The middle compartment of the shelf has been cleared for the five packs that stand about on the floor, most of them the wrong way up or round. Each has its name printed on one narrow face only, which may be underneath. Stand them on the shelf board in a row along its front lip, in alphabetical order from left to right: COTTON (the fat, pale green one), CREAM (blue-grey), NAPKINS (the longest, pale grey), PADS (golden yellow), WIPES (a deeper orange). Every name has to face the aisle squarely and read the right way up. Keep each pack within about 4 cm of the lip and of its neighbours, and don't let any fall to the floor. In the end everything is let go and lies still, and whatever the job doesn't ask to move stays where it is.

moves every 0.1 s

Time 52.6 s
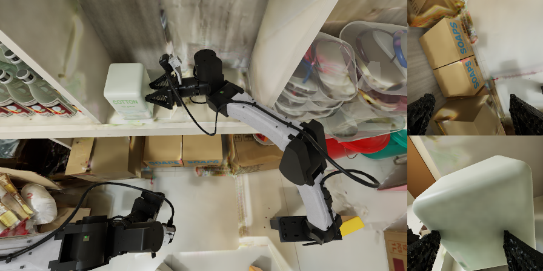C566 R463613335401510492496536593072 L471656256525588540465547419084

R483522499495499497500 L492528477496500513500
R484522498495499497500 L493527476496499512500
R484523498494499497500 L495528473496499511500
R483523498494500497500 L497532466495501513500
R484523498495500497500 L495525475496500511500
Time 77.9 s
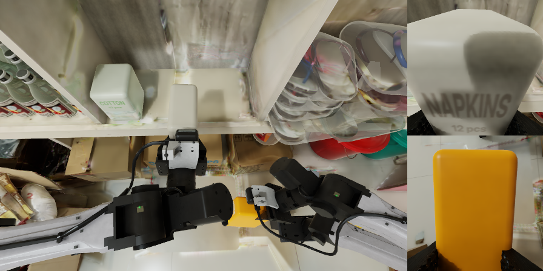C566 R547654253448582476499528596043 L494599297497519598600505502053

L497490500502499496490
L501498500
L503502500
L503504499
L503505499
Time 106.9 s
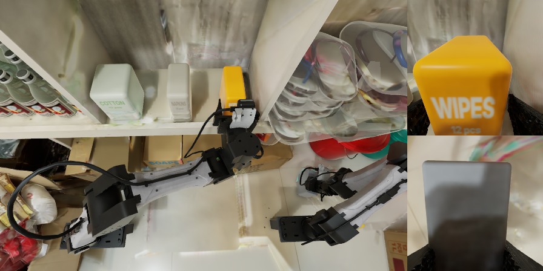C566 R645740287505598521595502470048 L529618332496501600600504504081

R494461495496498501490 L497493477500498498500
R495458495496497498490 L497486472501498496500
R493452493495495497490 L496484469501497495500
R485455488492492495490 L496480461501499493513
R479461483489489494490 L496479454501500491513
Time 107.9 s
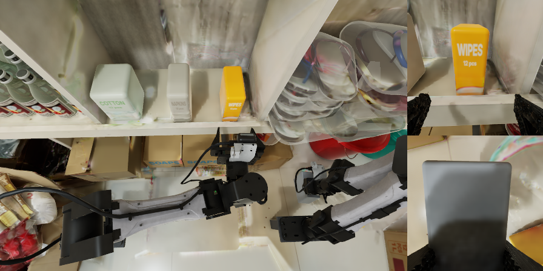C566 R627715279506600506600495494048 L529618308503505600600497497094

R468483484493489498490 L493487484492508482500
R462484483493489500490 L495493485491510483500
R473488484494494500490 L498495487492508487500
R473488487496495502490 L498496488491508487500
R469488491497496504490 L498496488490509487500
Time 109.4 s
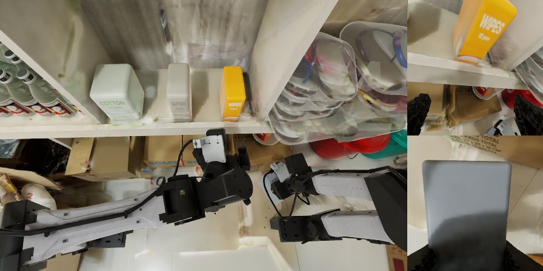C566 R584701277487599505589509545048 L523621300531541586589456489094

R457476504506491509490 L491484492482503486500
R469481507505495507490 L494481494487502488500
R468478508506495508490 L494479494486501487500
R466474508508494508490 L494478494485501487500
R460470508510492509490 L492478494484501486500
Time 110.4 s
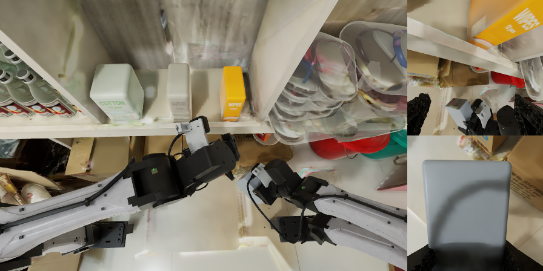C566 R559686275468594515571513569048 L518620298542565564579440509094

R466454520519496510490 L491477490482499487500
R468450523521496511490 L491476489481499487500
R469447525523497511490 L490475488481499487500
R471448525523497511490 L491475489482499487500
R470444525524497512490 L490474489481499487500
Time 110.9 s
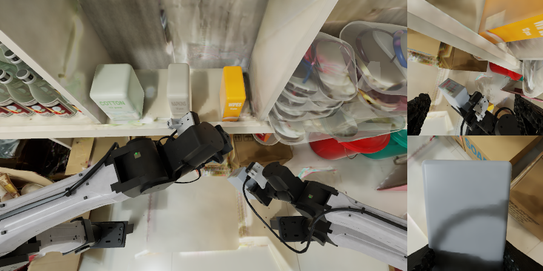C566 R550675278459587527564506577048 L514619297547574548573437525094

R469440525525497512490 L490473488480500487500
R471440524525497512490 L490473488482500487500
R470435524527496513490 L489473486481500487500
R471431523528496514490 L489472484480500487500
R472432522527496514490 L491471486482500488500
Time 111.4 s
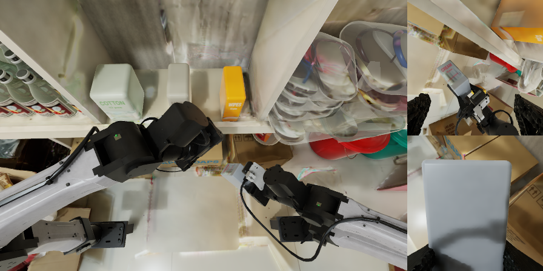C566 R544664280452579538557495582048 L510617296553578532566438542094

R470427521528496515490 L490470486482500488500
R470422520530496515490 L489470484480500488500
R474431519525498515490 L491473485485500490500
R476432520524499516490 L492474486487500491500
R476426519525499517490 L491473484486501490500
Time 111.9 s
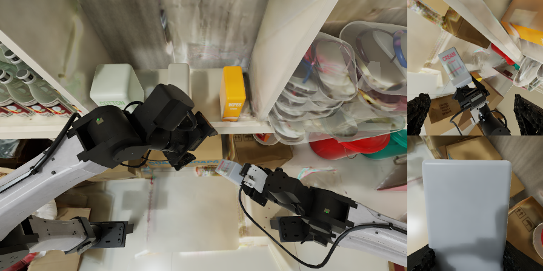C566 R539655280447571546550482585048 L507614294559579517561443554094

R477431517523500517490 L493474487489500491500
R473419515526498520490 L491471488487500490500
R477426516522500519490 L494473488491500491500
R477424515523500520490 L493472488490500491500
R480431516520502519490 L495476488493500493500
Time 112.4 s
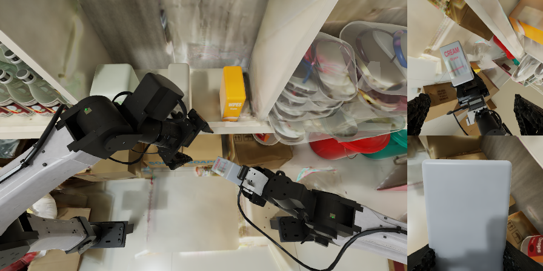C566 R536647280443565551545473585048 L505612293563578508558447562094

R479422513523501521490 L492473487489500491500
R481426513520501520490 L494474489491500492500
R482428513518502521490 L495476490494500493500
R481423512519502522490 L494475488492501492500
R483428511518502521490 L495477488493501493500
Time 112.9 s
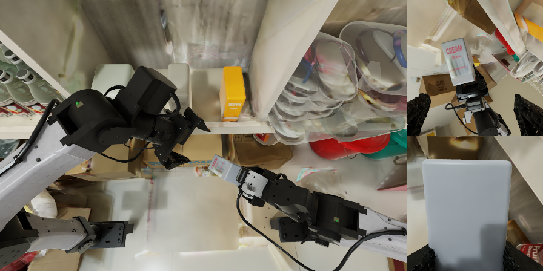C566 R533642280440559554542466584048 L503610292565576501556451567094

R482422509519501522490 L493476489491500493500
R485426511517502522490 L495476489493500493500
R485426511517503522490 L496477489493500493500
R485425509517502523490 L495478489493500494500
R486429508515502522490 L496479490494500494500
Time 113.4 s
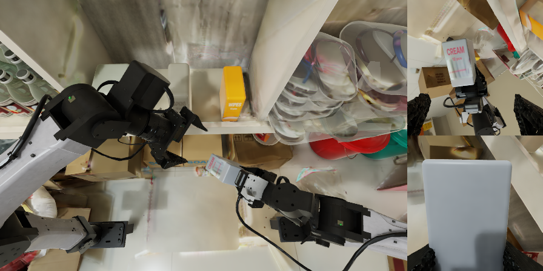C566 R531637279437554556539460583048 L501608291568573496553454571094

R486427507515502523490 L495478491494500494500
R486426507514502523490 L495480491494500494500
R487429507514503523490 L496480492495500495500
R488429507513503523490 L497480491495500495500
R489430507513503523490 L497480491495500495500
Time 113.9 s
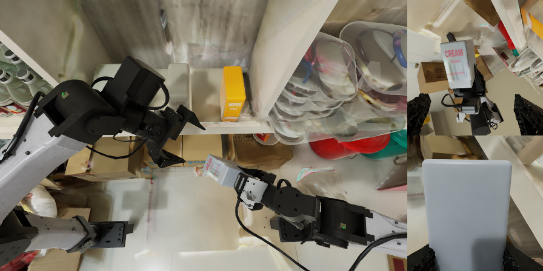C566 R529634278435551556537457582048 L500606291569572494552456573094

R489429507513503523490 L497482492495500495500
R489428506513503524490 L496483492494500495500
R489427506512502524490 L497483492494500495500
R490428506512503524490 L497483492495500495500
R492430507511503523490 L498483492496500495500
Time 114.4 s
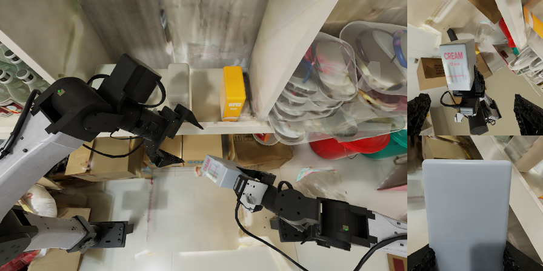C566 R528631277433549556536455582048 L499606291571570491551458575094

R492434507510503523490 L499484493497500496500
R493436508510504523490 L499484493497500496500
R494437508510504522490 L499484493497500496500
R494437508510504522490 L499487494498500497500
R494437508509504522490 L498491495
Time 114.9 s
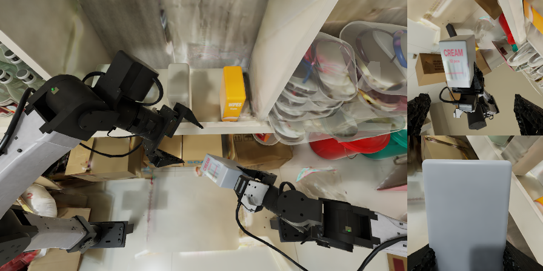C566 R528628277432545558538454581048 L499603290572568489550459576094

R493442508508503522490 L498494496
R493455506506502518490 L498495498
R493472504504501512490 L499496499
R495485503503501507490 L500497500
R495490502502500505490
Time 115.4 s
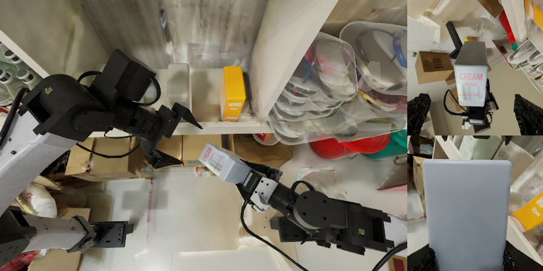C566 R527616279428531562547456577048 L499601289573567489550459576094

R496494501501500504490
R497498500
R498501499
R499504499
R499505499
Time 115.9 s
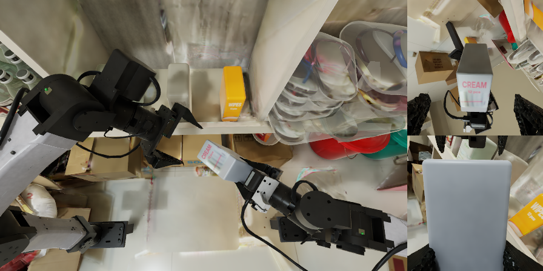C566 R526613279427528562548457576048 L499601289573567489550459576094

R499505499
R499505499
R500504499
R500503499
R501503500
R501503500
R501503500
R501503500
R501503500
R501503500 L509504500502498501500
R501503500 L518507499504496502500
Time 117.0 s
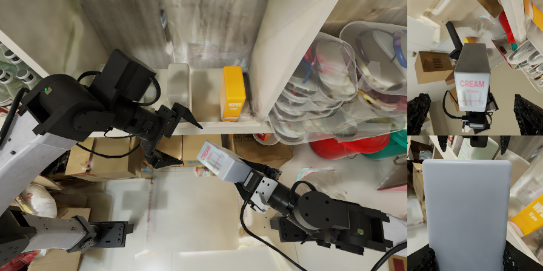C566 R525614279427528562548457576048 L500601289573568490549459577094

R501503500 L524512499504496501500
R501503500 L527517499503498500500
R501503500 L525523502502497500500
R501503500 L524524505502497500500
R501503500 L523523505502497500500
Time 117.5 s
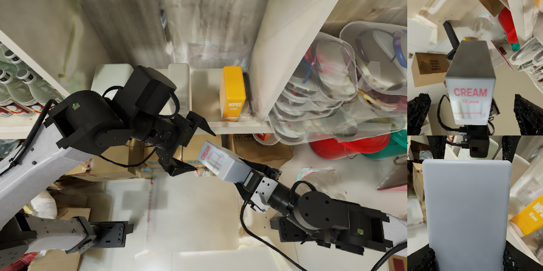C566 R525614279427528562548457576048 L508605286573568491549458576094

R501502500 L520522505
R501502500 L517523505501499501500
R501502500 L514523504
R501502500 L513523503
R501502500 L512526503500500504500
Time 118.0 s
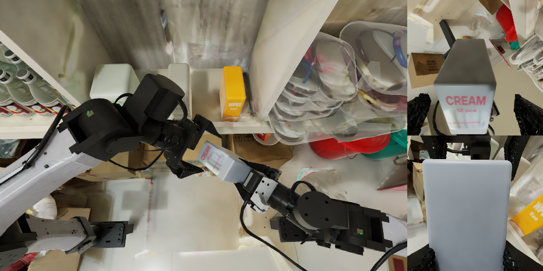C566 R525614279427529562548456576048 L511608285574567492548456576094

L512527502499500504500
L512526503499500504500
L511525503499499504500
L509524503499499504500
L508523504499499504500
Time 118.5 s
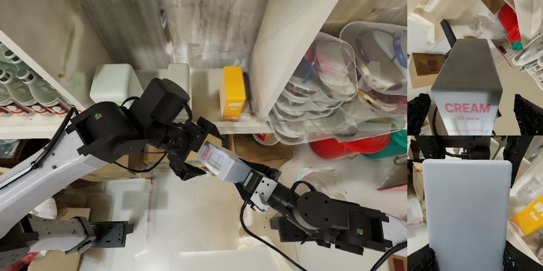C566 R525614279427529562548456576048 L513609285574567491548456576094

L507522505500499504460
L507522505500499504460
L506522504500499504460
L505519503499499503460
L503513503500500502460
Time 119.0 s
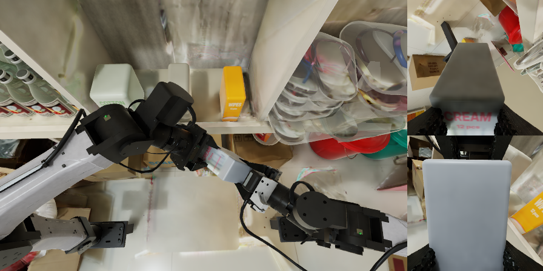C566 R526616279428530562548456576048 L514612285573568491549457576044

R498496500 L502510501499500502460
R497495500 L501508501499500502460
R497494499 L500507501499500502460
R496493499 L500506501
R496493499 L500506500
R496493499 L500505500
R496493499501498502490 L499505500
R496493499501498502490 L499505500
R496493499 L499505500
R496493499 L499505500
R496493499 L499505500
R496493499 L499504500
R496493499 L499505500
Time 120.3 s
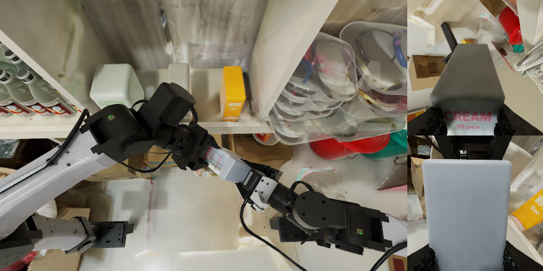C566 R527616279429531563548457576048 L515613286573568491549457576044

R496493499501499502540 L499505499
R497493499501499502540 L499505499
R498494500501499502532 L499504499
R504515500498501494500 L499489497
R507529500496502489500 L500474496503501493490
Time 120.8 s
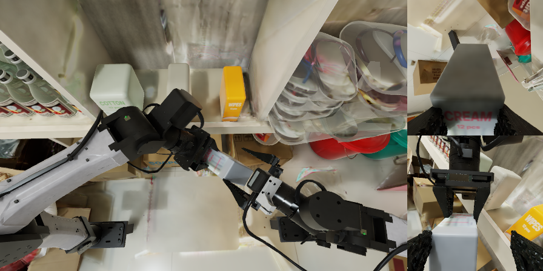C566 R524607279423519561550459576087 L514622287567574491551464578044

R507530501496503489500 L500473496503502493490
R507530501496502489500 L500474496503502493490
R521531495495505486500 L500475497503501493490
R535531490495507484500 L501478497502501494490
R541527488496508485500 L502484498501501495490
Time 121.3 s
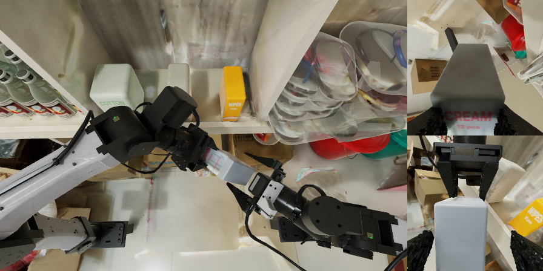C566 R528610276425525562548457576087 L514616286570571493549459577044

R545517486497509489500 L498493500504501500490
R545513484497509491500 L492501502506500504490
R542510484498508492500 L489504504508500506490
R546512492495511495508 L482501505514499509490
R551513499492514498508 L477499506518498511490
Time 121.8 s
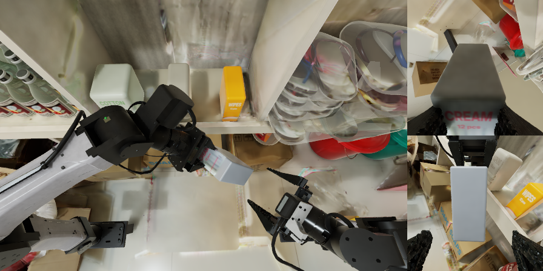C566 R538611267427529562548458577090 L512614286569572495551457575045

R548525509487519499505 L473497507521498513490
R544535516485521498500 L470496508522498514490
R538543523484524496500 L469496511522498514490
R535550524484524495500 L469498512522498515490
R528543518489519494500 L476501512517498513490
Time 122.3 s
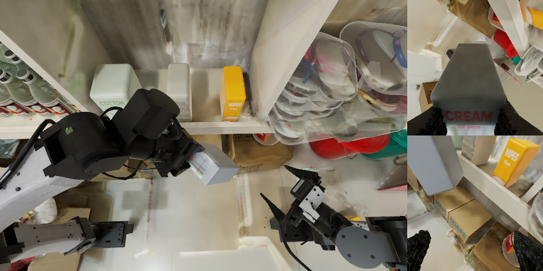C566 R552620272441538571568475569094 L503609285562578512556446563045

R525546514488517493500 L476501512518498513490
R524547514487517493500 L475499513519498513490
R521543513489515492500 L479500512516498512490
R520548511488514490500 L477498513517497512490
R519550511486515490500 L477497515519497513490
